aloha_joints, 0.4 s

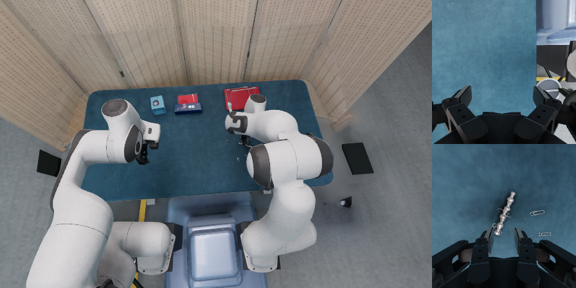R joints 10 20 -6 -130 11 140 39, 493 -198 58, -16 8 -98, -99 -4 16, 30. L joints -1 -40 0 -153 -1 113 46, 334 242 312, -1 -1 -100, -100 3 1, 85. Camera 5 -21 1149, 39 -2 -92, -2 -100 2
[-0.013, -0.692, -0.004, -2.666, -0.011, 1.966, 0.799, 1.00, 0.183, 0.353, -0.099, -2.266, 0.198, 2.449, 0.674, 0.36]

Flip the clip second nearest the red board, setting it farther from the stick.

[-0.013, -0.692, -0.004, -2.666, -0.011, 1.966, 0.799, 1.00, 0.063, 0.507, 0.026, -1.979, 0.253, 2.091, 0.209, 0.29]
